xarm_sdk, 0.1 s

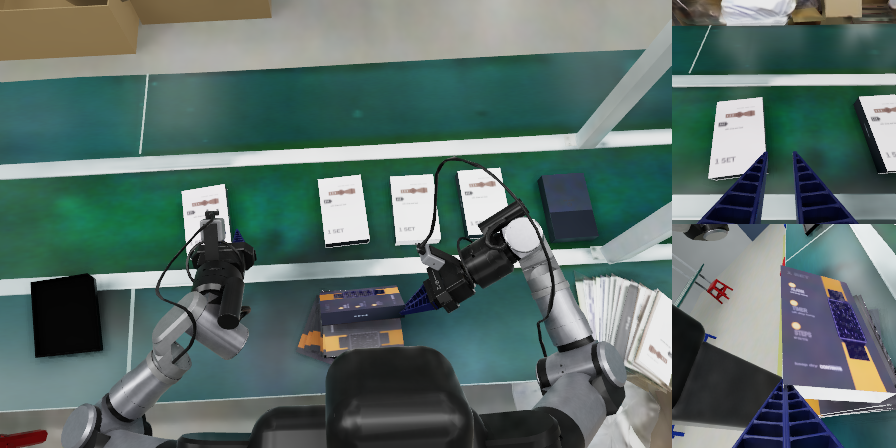R 274 -105 176, -35 85 -39, 78 5 -62, 1. L 454 250 205, 82 0 -57, 0 -100 0, 25. Camera 80 30 1281, 33 0 -94, -5 -100 -1
right.set_servo_cartesian([274.2, -104.6, 175.5, -121.9, -43.3, 45.6])
right.set_gripper_position(10)
left.set_servo_cartesian([453.6, 250.4, 204.7, 179.6, -55.0, 0.6])
left.set_gripper_position(205)

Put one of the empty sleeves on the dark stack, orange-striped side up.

right.set_servo_cartesian([245.3, -106.0, 144.4, -116.4, -37.7, 42.1])
right.set_gripper_position(1)
left.set_servo_cartesian([453.6, 250.2, 205.1, 179.8, -55.1, 0.3])
left.set_gripper_position(209)
